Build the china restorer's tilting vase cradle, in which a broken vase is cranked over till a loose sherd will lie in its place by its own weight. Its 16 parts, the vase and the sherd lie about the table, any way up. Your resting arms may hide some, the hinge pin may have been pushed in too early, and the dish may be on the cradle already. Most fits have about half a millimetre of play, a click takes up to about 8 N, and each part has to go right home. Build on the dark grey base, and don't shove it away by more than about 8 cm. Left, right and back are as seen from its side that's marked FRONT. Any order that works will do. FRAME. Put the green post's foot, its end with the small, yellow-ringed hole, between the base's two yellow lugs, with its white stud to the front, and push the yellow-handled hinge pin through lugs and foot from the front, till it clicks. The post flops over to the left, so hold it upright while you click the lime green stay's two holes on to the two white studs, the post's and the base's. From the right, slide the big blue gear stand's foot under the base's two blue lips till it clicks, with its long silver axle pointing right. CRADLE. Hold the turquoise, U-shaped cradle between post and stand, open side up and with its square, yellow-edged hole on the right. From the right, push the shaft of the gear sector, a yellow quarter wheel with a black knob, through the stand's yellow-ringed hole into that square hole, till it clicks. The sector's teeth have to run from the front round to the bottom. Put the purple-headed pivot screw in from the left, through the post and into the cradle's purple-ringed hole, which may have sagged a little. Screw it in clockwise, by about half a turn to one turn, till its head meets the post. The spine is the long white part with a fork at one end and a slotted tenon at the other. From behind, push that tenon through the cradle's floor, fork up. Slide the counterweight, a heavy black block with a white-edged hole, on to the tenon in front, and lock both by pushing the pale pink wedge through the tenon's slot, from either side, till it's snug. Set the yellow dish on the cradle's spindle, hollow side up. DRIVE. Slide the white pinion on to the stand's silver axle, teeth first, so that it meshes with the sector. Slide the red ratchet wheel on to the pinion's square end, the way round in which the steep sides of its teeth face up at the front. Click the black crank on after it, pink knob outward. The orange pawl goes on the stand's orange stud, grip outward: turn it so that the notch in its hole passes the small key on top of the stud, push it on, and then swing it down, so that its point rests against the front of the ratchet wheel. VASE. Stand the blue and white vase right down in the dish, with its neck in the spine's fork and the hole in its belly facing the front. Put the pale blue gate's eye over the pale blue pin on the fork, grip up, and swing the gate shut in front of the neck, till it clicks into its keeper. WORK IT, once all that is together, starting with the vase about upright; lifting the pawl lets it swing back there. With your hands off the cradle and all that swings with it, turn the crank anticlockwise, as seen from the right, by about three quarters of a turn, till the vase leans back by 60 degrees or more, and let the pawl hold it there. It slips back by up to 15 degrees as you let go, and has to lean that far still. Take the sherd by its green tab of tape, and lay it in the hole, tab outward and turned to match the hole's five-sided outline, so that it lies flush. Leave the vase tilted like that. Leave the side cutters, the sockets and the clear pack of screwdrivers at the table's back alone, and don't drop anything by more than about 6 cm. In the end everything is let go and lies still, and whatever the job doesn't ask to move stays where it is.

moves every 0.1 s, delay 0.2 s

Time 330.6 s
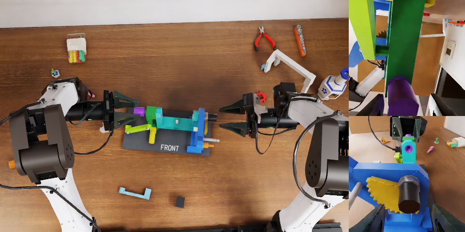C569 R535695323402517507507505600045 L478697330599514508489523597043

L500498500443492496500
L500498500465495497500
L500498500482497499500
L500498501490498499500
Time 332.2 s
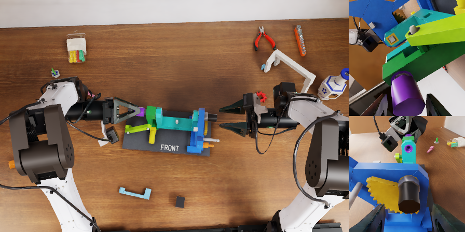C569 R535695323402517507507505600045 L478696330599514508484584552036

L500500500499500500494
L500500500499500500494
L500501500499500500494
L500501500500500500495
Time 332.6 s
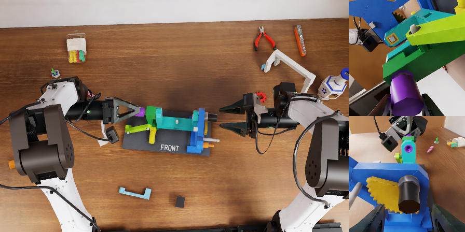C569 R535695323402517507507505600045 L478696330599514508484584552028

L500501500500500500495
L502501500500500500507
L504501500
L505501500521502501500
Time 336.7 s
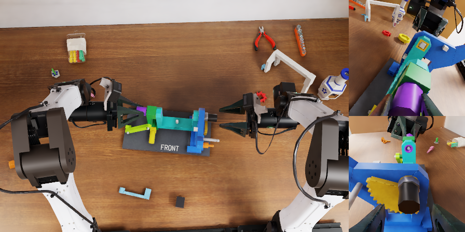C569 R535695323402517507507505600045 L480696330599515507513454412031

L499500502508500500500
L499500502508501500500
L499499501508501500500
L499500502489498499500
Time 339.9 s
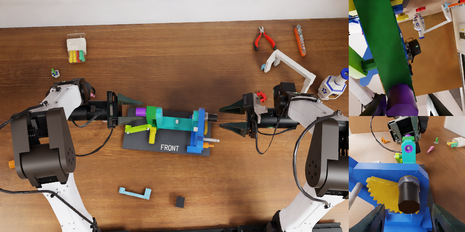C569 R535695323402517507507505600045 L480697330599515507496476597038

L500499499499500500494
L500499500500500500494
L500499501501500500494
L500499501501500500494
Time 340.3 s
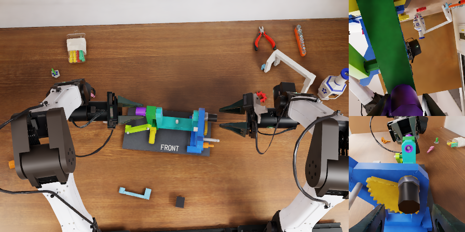C569 R535695323402517507507505600045 L480697330599515507496477597029

L499499501501500500494
L499499501501500500494
L500499501501500500495
L500499501501500500507
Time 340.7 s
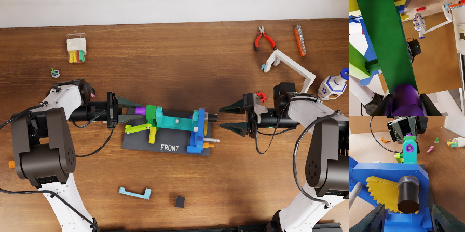C569 R535695323402517507507505600045 L480697330599515507496477597026

L501499501
L501499501
L501499501522503501500
L501499501545506503500
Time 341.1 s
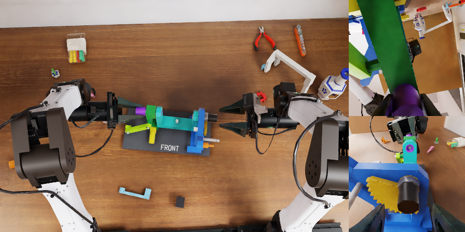C569 R535695323402517507507505600045 L480697329599515507496476597026

L502499501564509504500
L502500500573510505500
L502500500577511505500
L502498500579512504500
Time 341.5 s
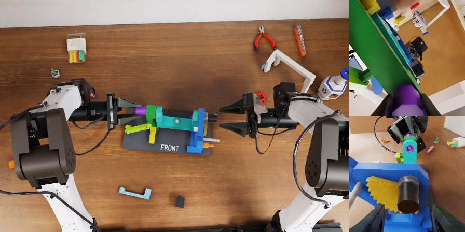C569 R535695323402517507507505600045 L480697330599515508503441581025

L502498499581512505500
L502499500584512505500
L501500500584512505500
L501500500585512506500
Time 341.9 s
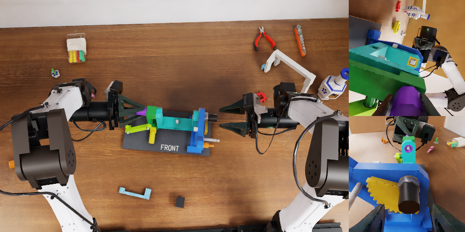C569 R535695323402517507507505600045 L481697330599514507512403521025

L501500501587512507500
L500500501588512507500
L500500502568510506500
L500500502549507505507
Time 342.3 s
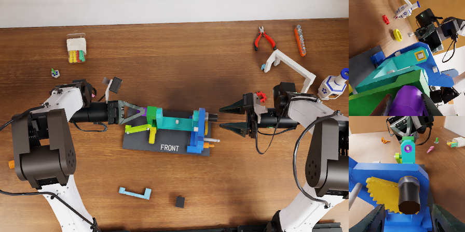C569 R535695323402517507507505600045 L481697330599513507515414451028

L500501502534505505500
L500501503525504504500
L500502503518503504500
L500502503515503504500
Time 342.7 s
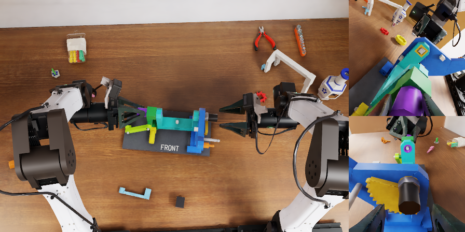C569 R535695323402517507507505600045 L481696330599512508514438423029

L500502503511502504500
L500502503508502503500
L500502502505501503500
L500502501502501503500
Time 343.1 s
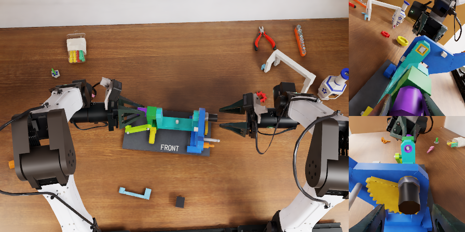C569 R535695323402517507507505600045 L481696330599512508513447416029

hold
L500502500
L500502500
L501502500497500501515
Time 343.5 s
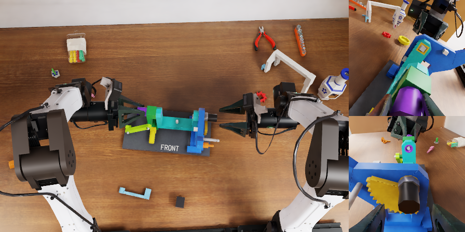C569 R535695323402517507507505600045 L481696330599514508513452413029

L502502500497501501515
L495501500495498500509
L489500500494495497500
L487500500493494496500
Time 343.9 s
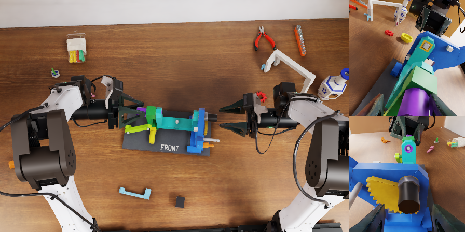C569 R535695323402517507507505600045 L481696332598517507514456411043

L486499500493494496500
L486499500493494495500
L487499499493494495500
L487499500494494495500
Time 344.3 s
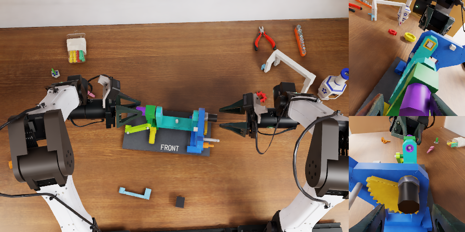C569 R535695323402517507507505600045 L478697333598518509516457411044

L486499501493494495500
L484499501493493495500
L484499502494493495500
L488499500494494495500
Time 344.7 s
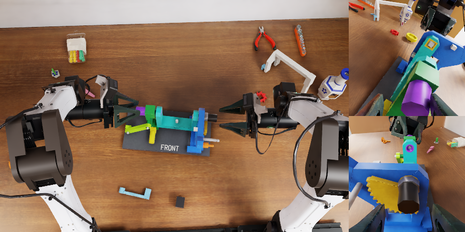C569 R535695323402517507507505600045 L477697333598518511518456412044

L489499500494495495500
L489499500494495495500
L489499500494495495500
L491499501495495495500
L494499500496496496500
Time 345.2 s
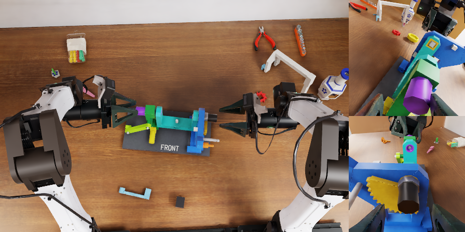C569 R535695323402517507507505600045 L475697333598518513519455413044

L498500499495497496500
L498500499496498496500
L499500498497499497500
L502500498
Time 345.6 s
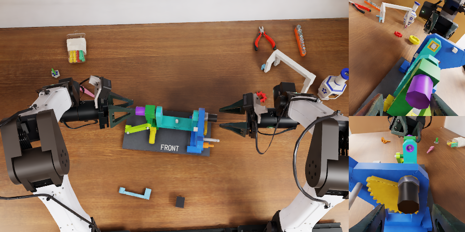C569 R535695323402517507507505600045 L473696333597516515521453415045

L507501497
L506502497
L505503497
L505503498
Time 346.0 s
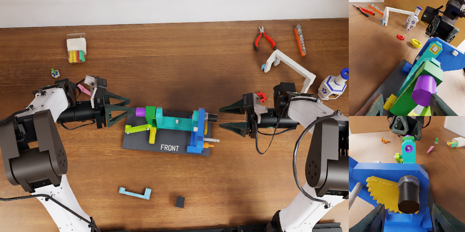C569 R535695323402517507507505600045 L471696334597515518523452415045

L504503499
L501503499
hold
hold
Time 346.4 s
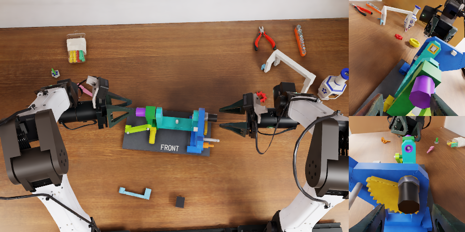C569 R535695323402517507507505600045 L473696333598514516521451415045

hold
hold
hold
R512504500496500495476
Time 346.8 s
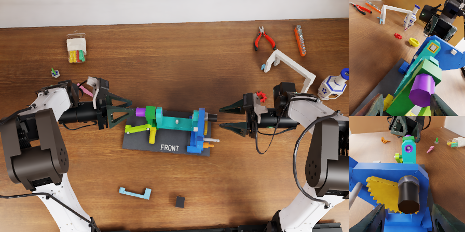C569 R535695323402517507507505600045 L473696333598514516521451416045

R525507500492499491476
R529514507497497484489
R527521509505493478500
R523523506503491474500
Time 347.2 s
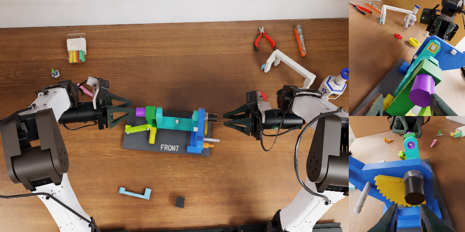C569 R539695322402521505509518598022 L473696333598514516521451416045

R523524504499492473500
R526524505497494473500
R529524506495497472500
R532522508495499472500
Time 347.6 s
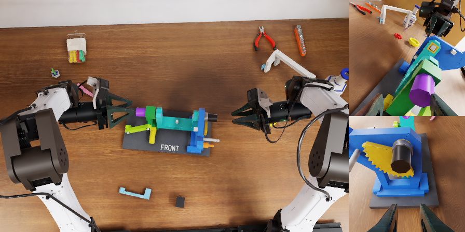C569 R546700325409542500505512599022 L473696333598514516521451416045

R534521509495500471500
R536518512496502471500
R538515514497503471500
R540512515498505471500
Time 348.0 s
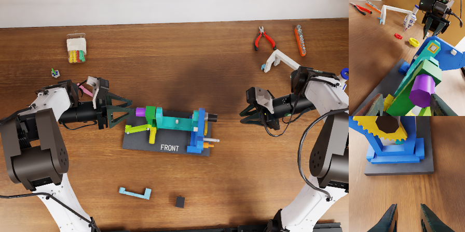C569 R554705327423564496506514599022 L473696333598514516521451415045

R542510517499506471500
R544506518500507472500
R545503519501508472500
R534501515501506479500
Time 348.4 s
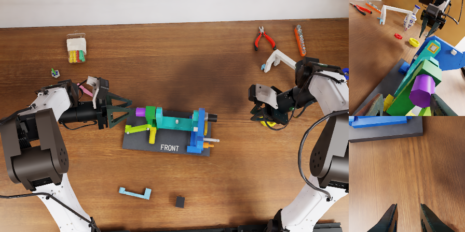C569 R564709331443582496513514598022 L473696333598514516521451415045

R531500513501506481500
R529498514502506482500
R529497515503506483500
R524496513503505486500
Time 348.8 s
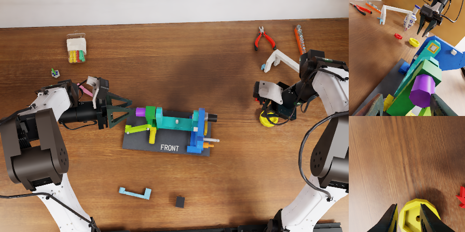C569 R573710334460592498520511597022 L473696333598514516521451415045

R520499511503505488500
R518501511503505489500
R516502510503504490500
R514503508502504491500
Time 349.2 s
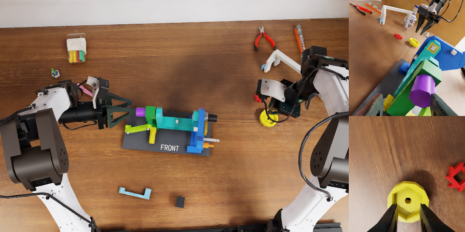C569 R578711336471596501525506597022 L473696333598514516521451415045

R512504507501503492500
R512505506501503492500
R511506505501503493500
R509505503500502494500
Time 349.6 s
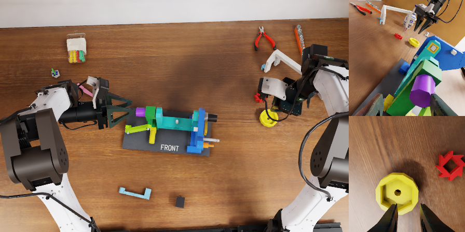C569 R581711339478597504528502596022 L473696333598514516521451415045

R506505500499502496500
R505505500499501497500
R504504500499501497500
R504504500
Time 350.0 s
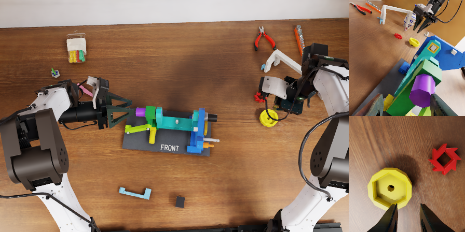C569 R583712340481598506530500595022 L473696333598514516521451415045

R503504500
R503504500
R501504499
R500503499
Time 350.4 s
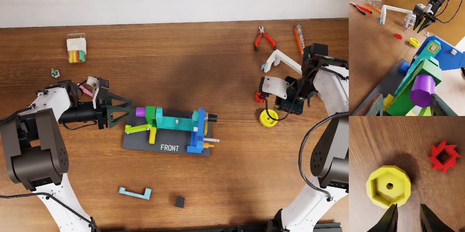C569 R583712340483598506531500595022 L473696333598514516521451415045

R499502499
R499502499
hold
hold
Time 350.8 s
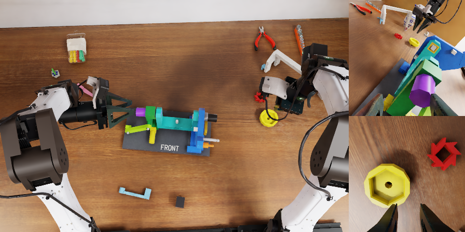C569 R584712340484599506531500595022 L473696333598514516521451415045

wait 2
R498507500
R497512500501500501500
R496515499
R495514498
R495512500
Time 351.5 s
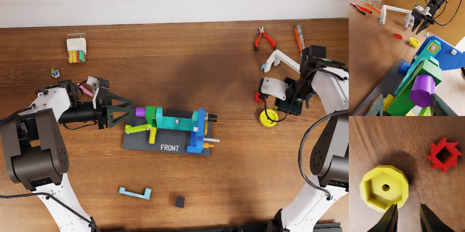C569 R584715340484599507531499595022 L473696333598514516521451415044

R495510500
R496506500
R496505500
R496506501
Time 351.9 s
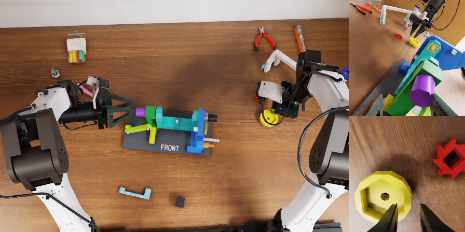C569 R583719340484599506531499595022 L473696333598514516521451415044

R497505500
R496505499
R497505500
R497505501
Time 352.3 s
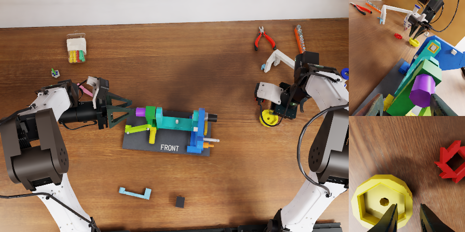C569 R583721340484599506531499595022 L473696333598514516521451415044

R496505500
R497503500
R497501500
R497500501
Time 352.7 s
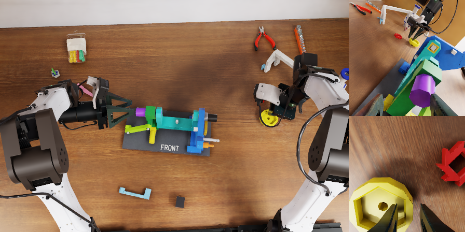C569 R582723340484599506531499595022 L473696333598514516521451415044

R498500501
R498500501
R498499501
R498499501
R498500501
R498499501
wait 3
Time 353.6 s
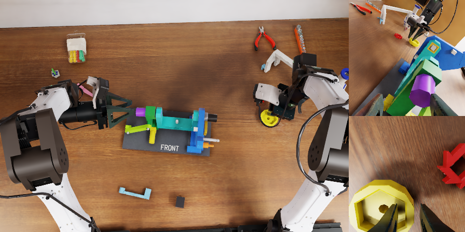C569 R582723340483598506531499595022 L473696333598514516521451415044

R500500500500500500478
R500500501500500500478
R501500501500500500494
R501500501500500499493
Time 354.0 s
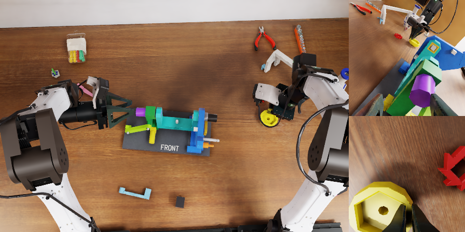C569 R581723340482598506531500595007 L473696333598514516521451415044

R501500501500500499493
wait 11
R500481501
R498463502
R485446511502499500493
R473437520505498500493
R461434522507497500493
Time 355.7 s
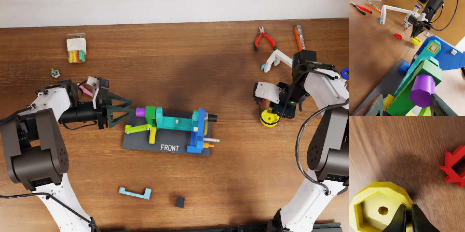C569 R581719340483599502531504595007 L473696333598514516521451415044

R457436520507498501493
R453442517507499501493
R451447517507499501493
R453460512505499501493
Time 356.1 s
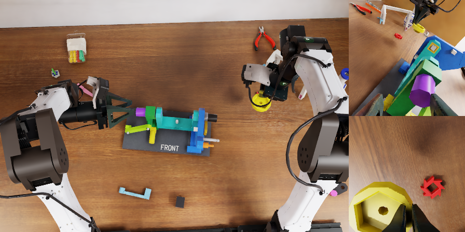C569 R568701346484599504525500597007 L473696333598514516521451415044

R458472509504500502493
R464478507503501502493
R477483504502502502493
R475483503503501502493
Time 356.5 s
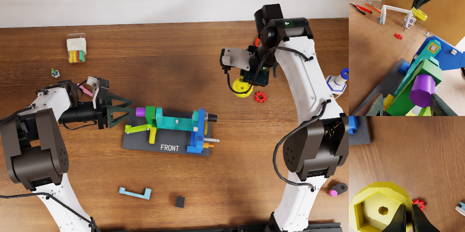C569 R551688351483598509521494598007 L473696333598514516521451415044

R471482501504500502493
R463479501504499502493
R472483499503499502493
R473485498502500503493
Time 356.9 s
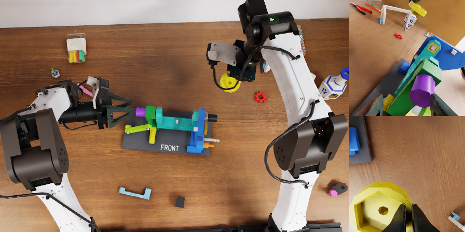C569 R541684353482598512520491598007 L473696333598514516521451415044

R471486495502500503493
R463485493502499503493
R471487492
R472490489
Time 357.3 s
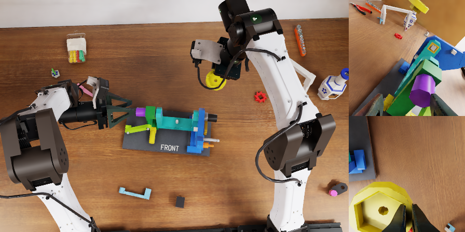C569 R530681353481597514517489598007 L473696333598514516521451415044

R473493485499500502493
R466493481498499501493
R474493485
R478500481497500501493
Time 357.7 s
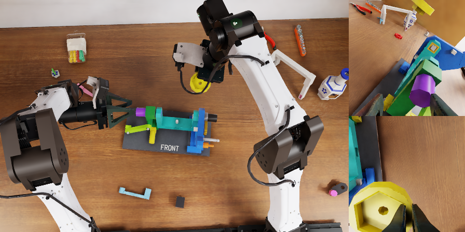C569 R519680349479597514514489598007 L473696333598514516521451415044

R482506477495501500493
R480511469493500498493
R485505475496500499493
R489511479497500500493
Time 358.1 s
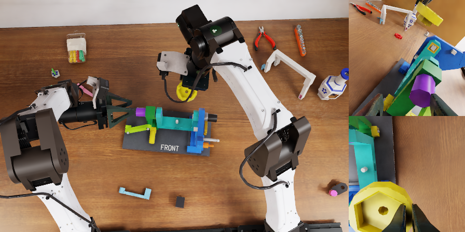C569 R510682343481598509512493599007 L473696333598514516521451415044

R494517482498501500493
R496518480497501499493
R496506481
R499499488
